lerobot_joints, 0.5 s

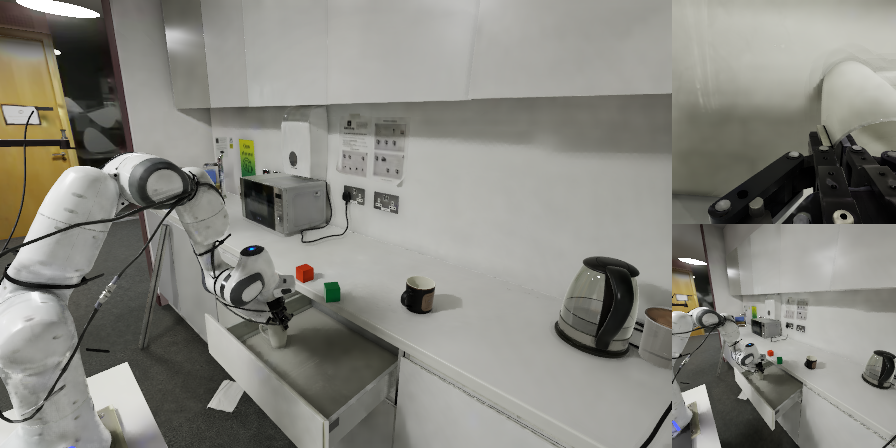R joints 3 30 3 -132 -3 181 -1, 595 68 -108, 33 5 -94, -16 99 0, 7. Camera 48 -762 578, 66 69 -30, 73 -69 1
{"j1.pos": 3.2, "j2.pos": 30.1, "j3.pos": 2.8, "j4.pos": -131.6, "j5.pos": -2.5, "j6.pos": 180.8, "j7.pos": -0.7, "grip.pos": 8}

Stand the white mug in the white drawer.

{"j1.pos": 2.8, "j2.pos": 30.3, "j3.pos": 3.1, "j4.pos": -132.1, "j5.pos": -2.5, "j6.pos": 181.4, "j7.pos": -0.9, "grip.pos": 37}
